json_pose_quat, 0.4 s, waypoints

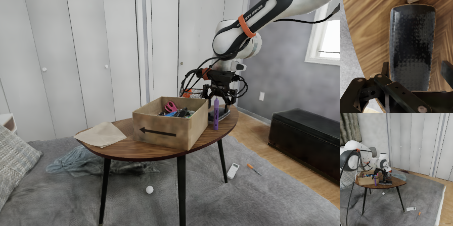R 639 16 41, 7 2 -100, 94 34 7, 77. Camera 32 614 304, 82 -49 -31, -52 -85 -3
{"arm": {"position": [0.639, 0.016, 0.041], "rotation": [0.021, 0.573, 0.819, 0.028], "gripper": 0.077}}

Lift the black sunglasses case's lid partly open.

{"arm": {"position": [0.637, 0.015, 0.032], "rotation": [0.025, 0.576, 0.817, 0.034]}}
